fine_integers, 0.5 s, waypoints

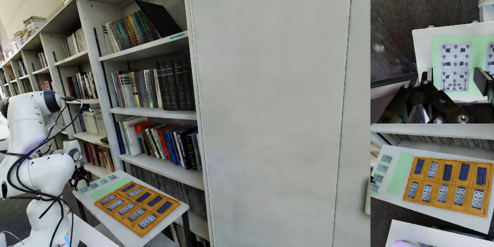R 343 421 -8, 1 8 -100, 95 -30 -1, 60. Camera -245 -837 643, 81 53 -25, 52 -84 -12
34268,42144,-793,-24913,-18185,-807,5986

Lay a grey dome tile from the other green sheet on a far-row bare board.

34886,42568,-1516,-24852,-18334,-967,5917
